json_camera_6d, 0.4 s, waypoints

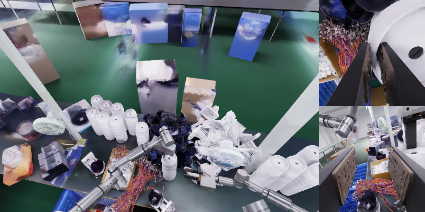R 165 405 1018, -98 -15 16, 21 -53 82, 34. L 28 333 1151, 2 67 74, 89 33 -32, 9. Camera 1433, -2 -66 -75
{"right": {"position": [0.165, 0.405, 1.018], "rotation": [0.036, -0.832, -0.554, 0.214, -0.535, 0.817], "gripper": 0.034}, "left": {"position": [0.028, 0.333, 1.151], "rotation": [0.459, -0.665, 0.589, 0.889, 0.331, -0.317], "gripper": 0.009}}

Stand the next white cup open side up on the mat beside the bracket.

{"right": {"position": [0.166, 0.400, 1.019], "rotation": [0.037, -0.835, -0.549, 0.217, -0.529, 0.820], "gripper": 0.035}, "left": {"position": [0.027, 0.314, 1.114], "rotation": [0.468, -0.695, 0.546, 0.870, 0.254, -0.422], "gripper": 0.000}}
